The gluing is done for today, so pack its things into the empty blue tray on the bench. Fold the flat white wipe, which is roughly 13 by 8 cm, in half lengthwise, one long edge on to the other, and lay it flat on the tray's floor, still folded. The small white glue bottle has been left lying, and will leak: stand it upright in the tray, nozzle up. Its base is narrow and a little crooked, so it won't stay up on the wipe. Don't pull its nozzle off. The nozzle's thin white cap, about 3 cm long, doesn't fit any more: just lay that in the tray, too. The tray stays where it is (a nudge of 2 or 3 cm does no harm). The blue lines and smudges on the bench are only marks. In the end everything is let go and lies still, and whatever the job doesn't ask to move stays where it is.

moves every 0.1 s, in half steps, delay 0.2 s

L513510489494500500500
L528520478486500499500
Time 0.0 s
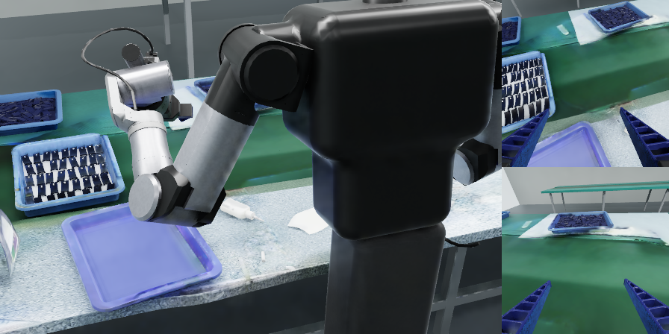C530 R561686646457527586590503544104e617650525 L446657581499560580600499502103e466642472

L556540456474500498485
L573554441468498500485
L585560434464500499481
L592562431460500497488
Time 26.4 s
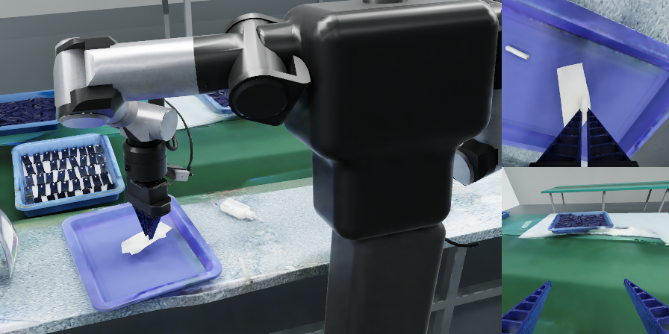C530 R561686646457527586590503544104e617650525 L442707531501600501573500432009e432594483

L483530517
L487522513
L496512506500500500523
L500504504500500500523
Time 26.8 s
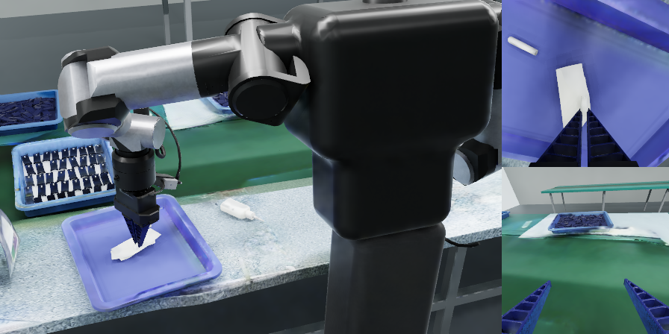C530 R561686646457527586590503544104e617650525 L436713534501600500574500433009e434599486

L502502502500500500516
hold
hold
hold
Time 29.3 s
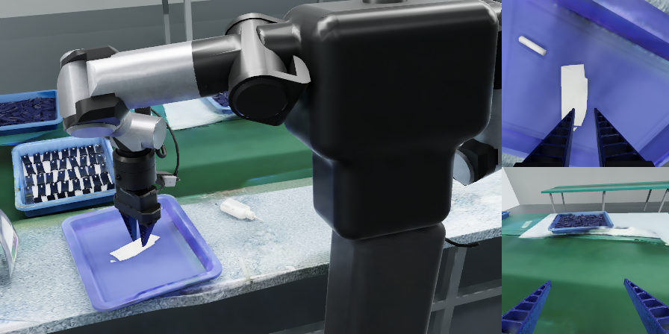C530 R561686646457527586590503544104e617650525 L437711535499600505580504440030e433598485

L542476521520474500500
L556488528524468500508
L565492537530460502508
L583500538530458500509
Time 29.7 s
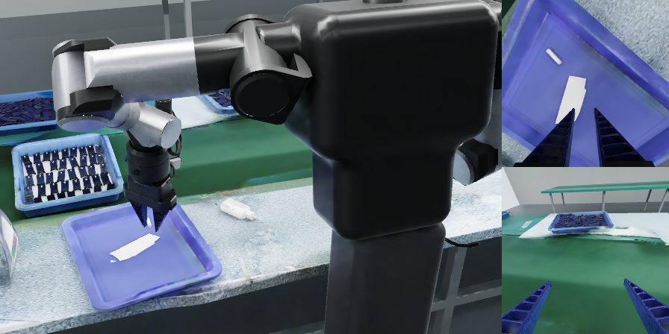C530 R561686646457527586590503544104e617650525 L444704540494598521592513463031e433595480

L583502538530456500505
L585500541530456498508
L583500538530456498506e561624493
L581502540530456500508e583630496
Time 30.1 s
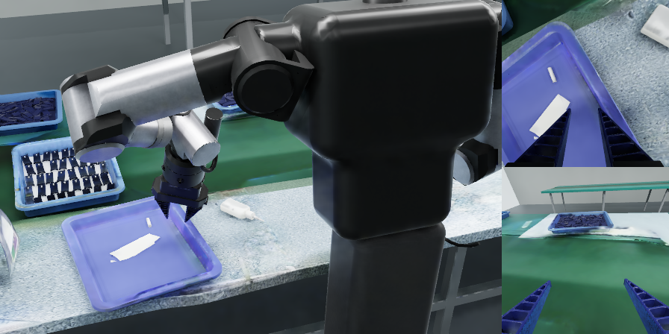C530 R561686646457527586590503544104e617650525 L459704549482590538598520499042e438609478

L579504536530452500505
L579504536530454500508
L580506534528456500506
L577506536528454502508
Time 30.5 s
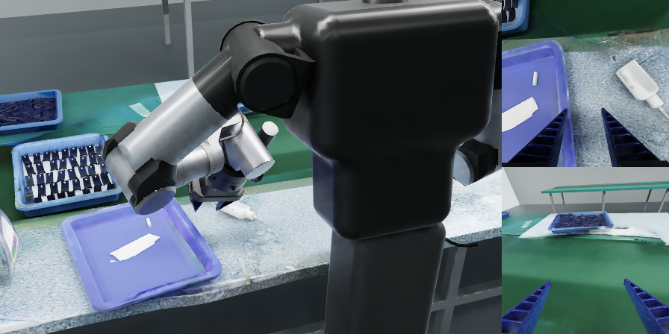C530 R561686646457527586590503544104e617650525 L475704558465579550591517537052e455634480

L575506538528454502506
L568506533524462502507e628544528
L556506528520466504500e617526523
L537508515512474501500
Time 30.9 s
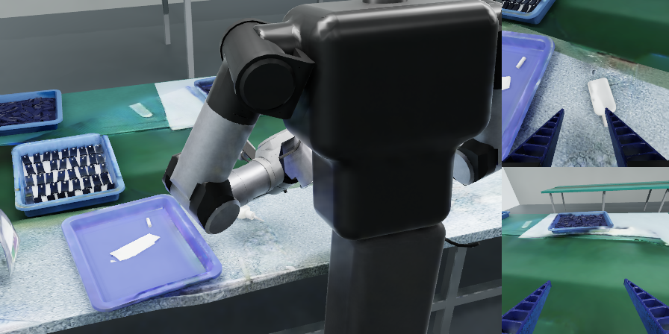C530 R561686646457527586590503544104e617650525 L491704566447567551573506568062e480649487

L521504510508484501500
L506500506504492500500
hold
hold
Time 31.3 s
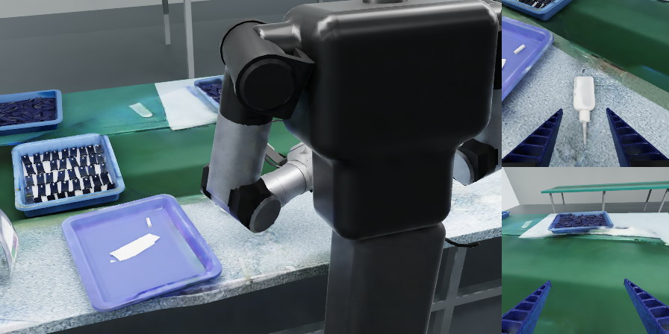C530 R561686646457527586590503544104e617650525 L498705569438562548561500579065e495652490

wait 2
L487518507
L479536514
L473544516
L473546518
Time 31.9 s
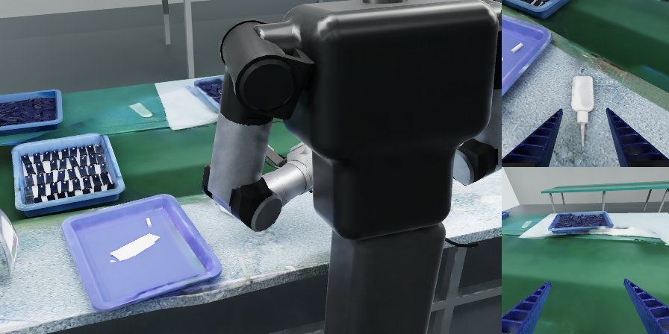C530 R561686646457527586590503544104e617650525 L497707571438563548561499579065e496652491

L475538514
L479530510
L489516507502500502460e487496515
L496504502502500502460e487496513
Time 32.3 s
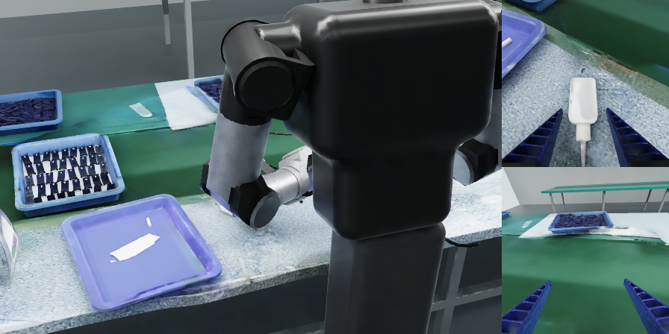C530 R561686646457527586590503544104e617650525 L492715574438563548561500579065e495652493

L498498502500502502460
L498500500500502500461
L500500502500500500461
L500500500500500500461
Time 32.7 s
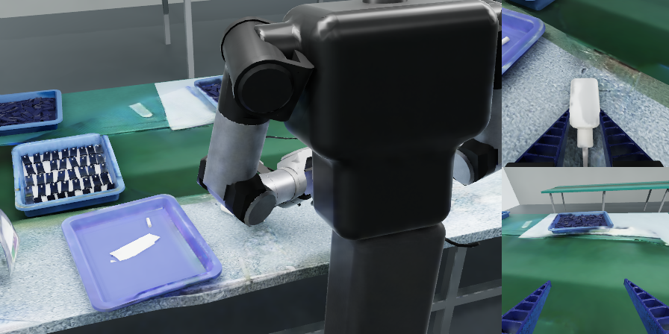C530 R561686646457527586590503544104e617650525 L491717574438562548561500579041e493651495

L502480500
L500460500
L500458500
L498462500
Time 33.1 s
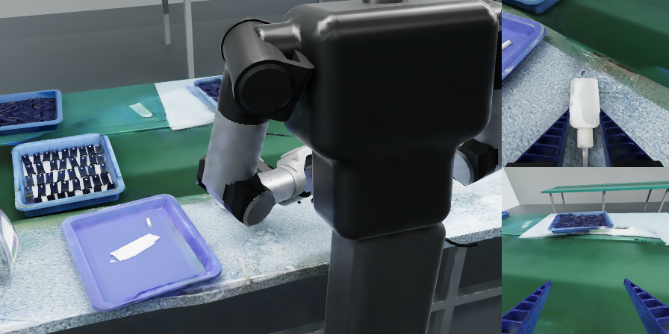C530 R561686646457527586590503544104e617650525 L492714574438562548561500579041e493651495

L498480500
L496496500
L496500498
hold
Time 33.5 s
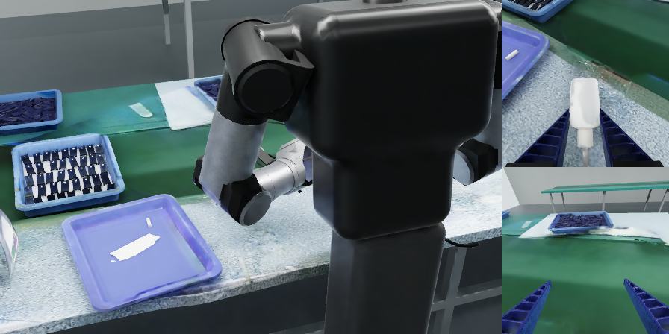C530 R561686646457527586590503544104e617650525 L492708575438562548561499579041e491651495

hold
L496502498
hold
hold
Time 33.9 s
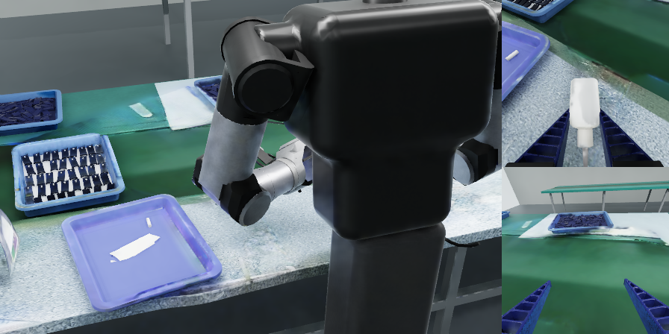C530 R561686646457527586590503544104e617650525 L492708575438562548561499579041e490651495

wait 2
L493492489492506497490
L483482481484510495490
L468462467473516490490
L459448457461522485490
L450448450459526483490
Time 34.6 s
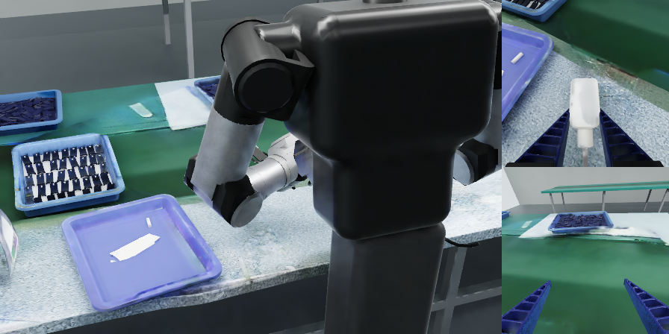C530 R561686646457527586590503544104e617650525 L489706571442568545566506575041e485650493

L446454448457526483490e441480479
L438470439455526485490e435470485
L437482437457524485490
L429484436457526489490
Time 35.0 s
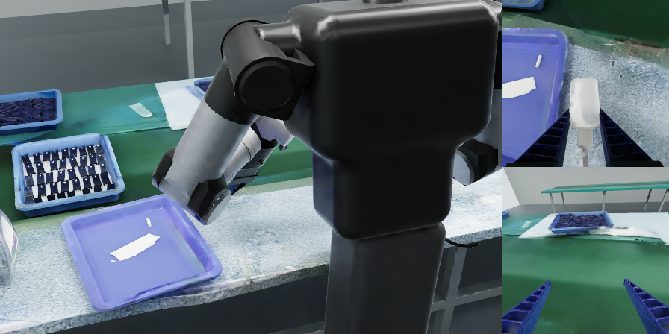C530 R561686646457527586590503544104e617650525 L478698558460587527581520555041e470645489

L428486440457528489490
L433492435455526487490e434430503
L429492432453526486490e437426509
L430494439455526489490
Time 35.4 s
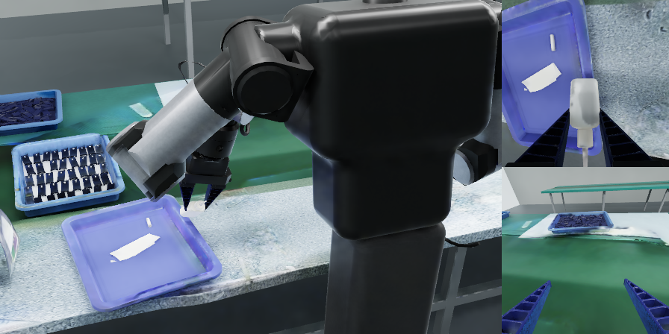C530 R561686646457527586590503544104e617650525 L465696543474596502593525528041e452631490

L438500441457524487490
L448504448461520489490e476458520
L451506454467516491490e480460523
L446514448465522491490
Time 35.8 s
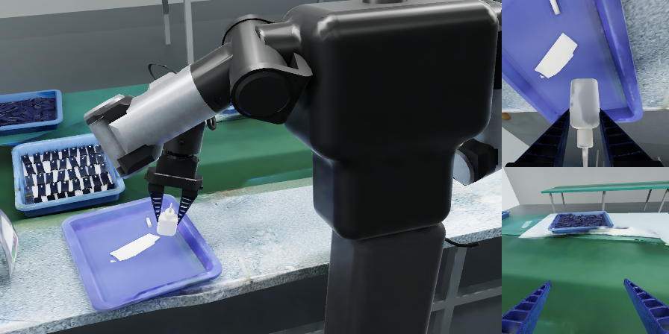C530 R561686646457527586590503544104e617650525 L453696529482595474598519501041e443621492

L439522435457524489490
L445526438457522489490
L454526448463520489490e509496541
L469520465474514494490e505490539
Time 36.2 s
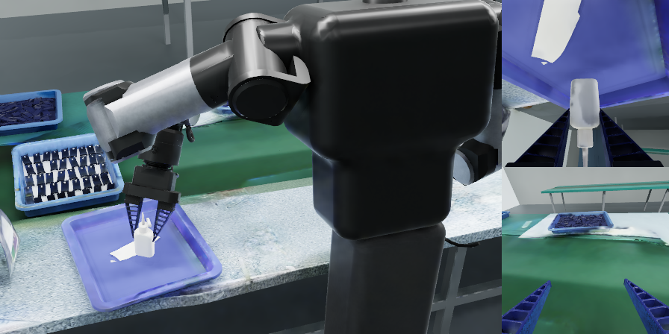C530 R561686646457527586590503544104e617650525 L441699517483585451598508480041e442616496

L475514482484508499490
L490520493494504500490
L498526498
L500516500e503496512
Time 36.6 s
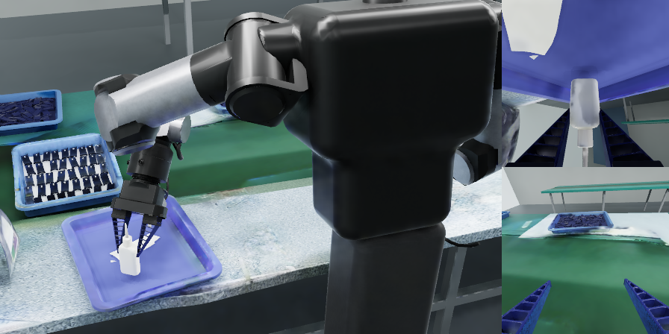C530 R561686646457527586590503544104e617650525 L435703511481577439596500471041e443616502

L500508498e499492512
L496500504
hold
hold
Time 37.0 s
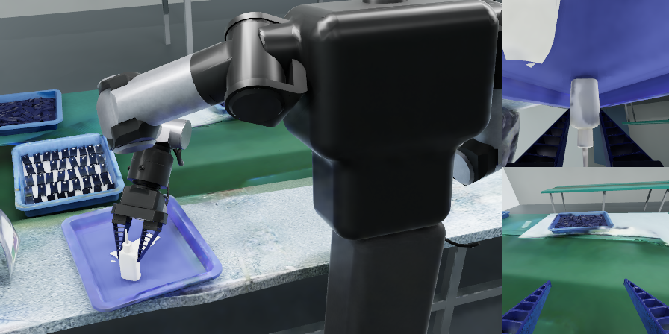C530 R561686646457527586590503544104e617650525 L435706510481577439595500470041e444616504

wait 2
L500504500
L500508500
L502508500
L502508500e501492514
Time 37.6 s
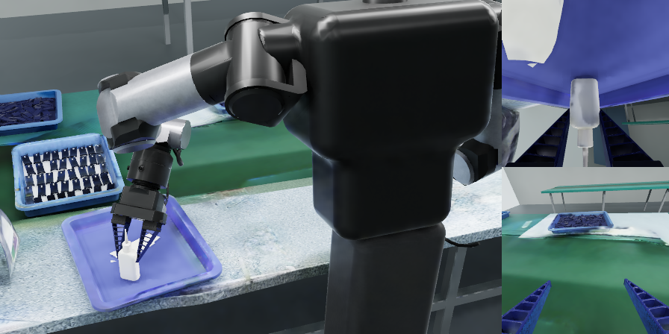C530 R561686646457527586590503544104e617650525 L435706510481577439596500470041e444616504

L500510500e501488516
L496508500
L500500500
hold
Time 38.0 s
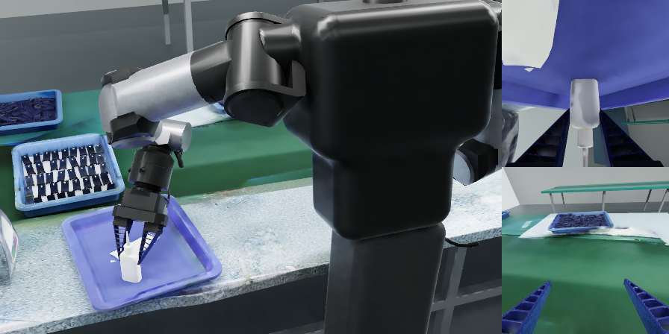C530 R561686646457527586590503544104e617650525 L435707510482577438596499471041e444615506

hold
hold
hold
L498502500498500500527
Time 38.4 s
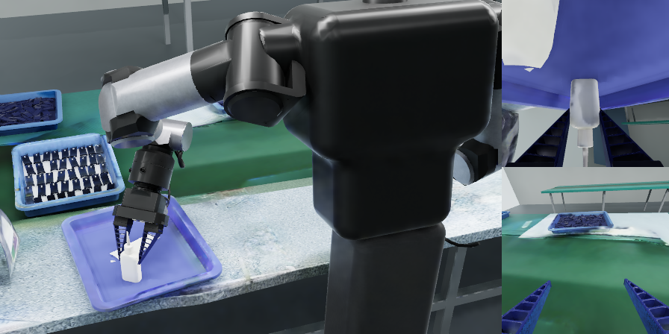C530 R561686646457527586590503544104e617650525 L435707511481577439595500470041e444615506

L498502500498500500527
L500500500500500500522
hold
hold
hold
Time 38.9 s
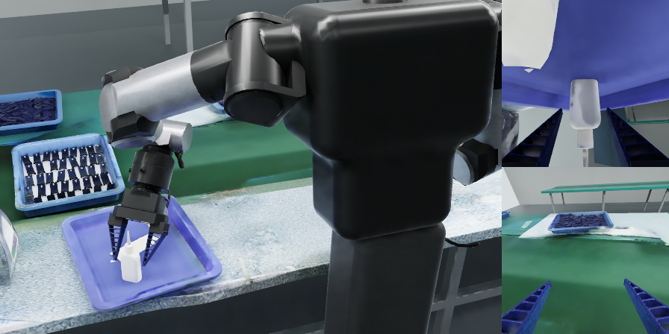C530 R561686646457527586590503544104e617650525 L435707510481577439595500470065e444615506

hold
L505486512500500500507
L508470523500500500507
L513440545500500498519
L516416555500500500516
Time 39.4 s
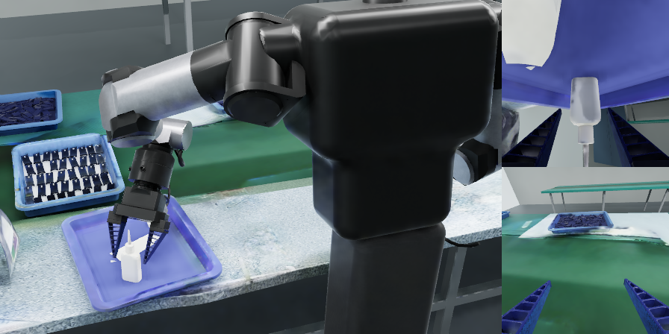C530 R561686646457527586590503544104e617650525 L436705512481576438596500470070e444614507

L514414557502500500520e491442535
L513420545502500500513e492440531
L500440530502502502511
L503462518500502500506
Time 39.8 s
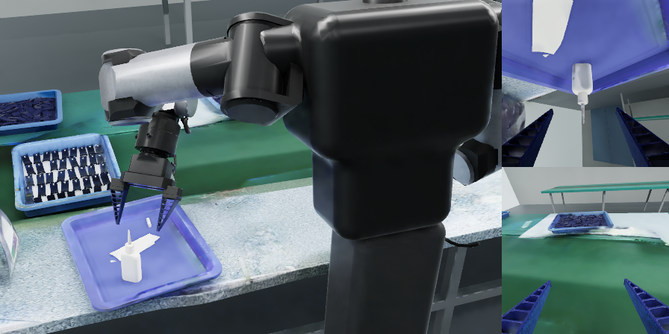C530 R561686646457527586590503544104e617650525 L439690522483577438596498471095e443607512

L502482506
L500494504e499486508
Le500488506
L496498500
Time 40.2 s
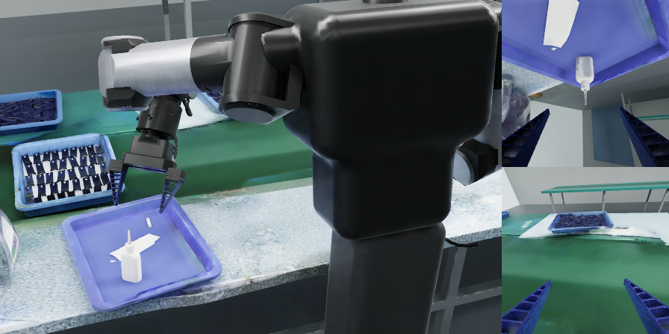C530 R561686646457527586590503544104e617650525 L440683525482577439596499471103e443602515

hold
hold
hold
hold
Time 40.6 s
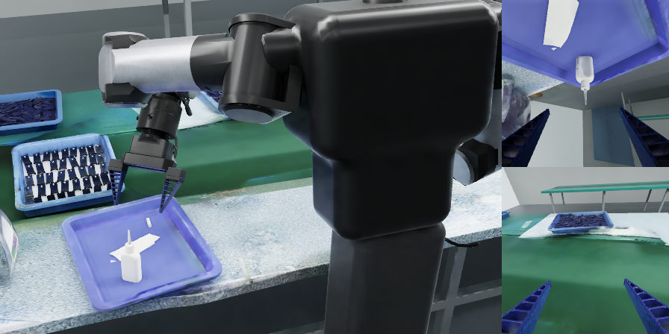C530 R561686646457527586590503544104e617650525 L440683525482577439596499470103e443601515

hold
hold
hold
hold
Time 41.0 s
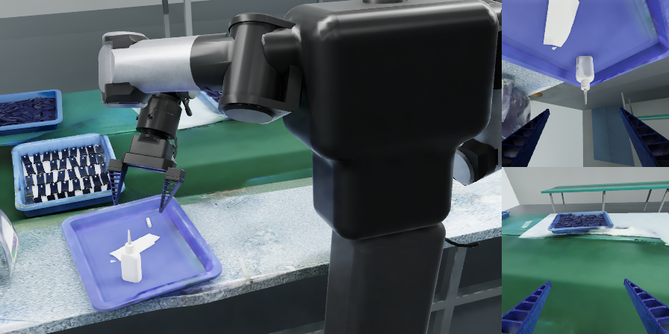C530 R561686646457527586590503544104e617650525 L439683525482577438596499470103e443601515

hold
hold
hold
hold
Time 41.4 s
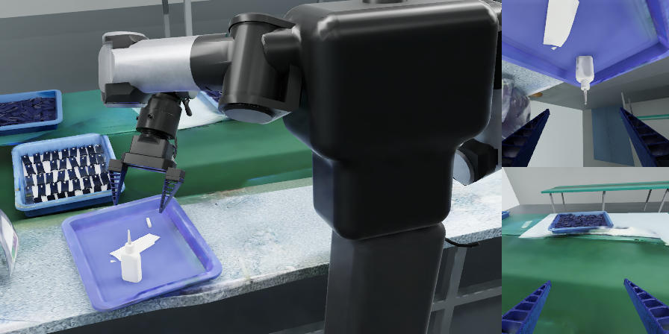C530 R561686646457527586590503544104e617650525 L439683525482577438596499470103e443601515

hold
hold
hold
hold
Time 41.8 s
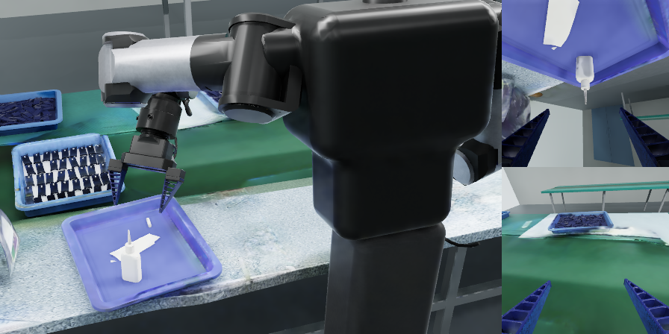C530 R561686646457527586590503544104e617650525 L439683525482577438596499470103e443601515

done
